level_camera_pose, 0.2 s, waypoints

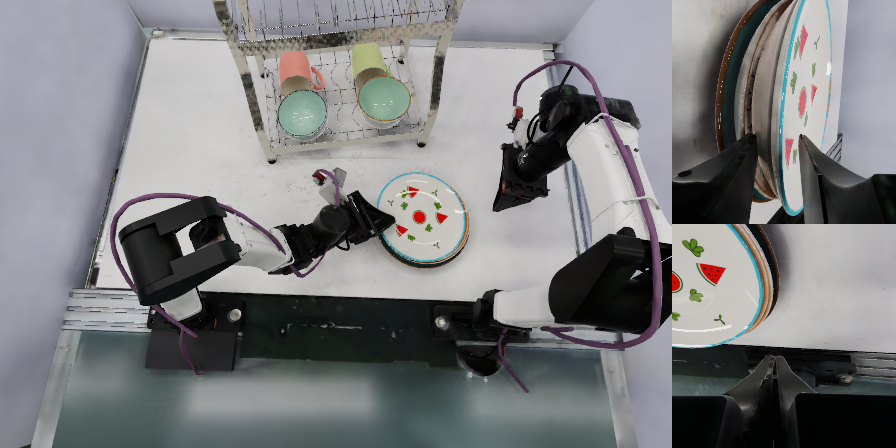R 320 678 255, -14 99 1, 98 14 -17, 0. L 103 759 247, 72 39 57, 48 -88 0, 33. Camera 827, 0 95 30, 100 0 0
R580669314486599501598514483000 L526690312572539557548412500033

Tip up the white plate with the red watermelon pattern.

R580669314486599502598514484000 L523692310571543556551414501033
